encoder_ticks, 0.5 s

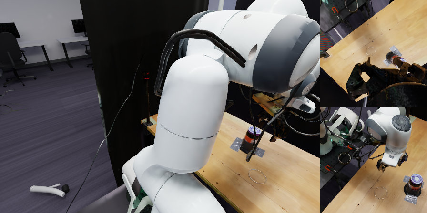R joints 4 6 -2 -118 5 119 28, 546 31 231, -9 7 -99, 49 87 1, 88. Camera -148 -168 722, 47 71 -53, 83 -55 0
2094,2122,2020,709,2103,3407,2365,88

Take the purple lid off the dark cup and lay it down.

2138,2242,2030,849,2083,3422,2510,88
